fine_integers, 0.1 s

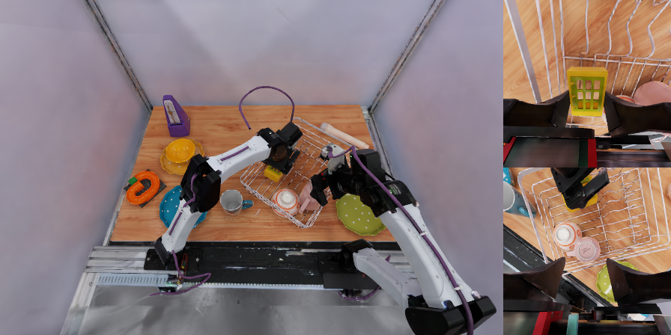R 211 -206 187, 54 45 -71, 61 -79 -3, 90. L 345 -71 84, 36 -21 -91, -53 -85 -2, 64. Camera -113 11 855, 51 3 -86, 2 -100 -2
21094,-20608,18663,-25403,-8515,-10173,8970,34510,-7092,8425,28546,-8296,6341,6370

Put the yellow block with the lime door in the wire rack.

21377,-20881,18788,-25501,-8764,-10403,9023,33957,-7928,7824,28301,-8576,6146,2214
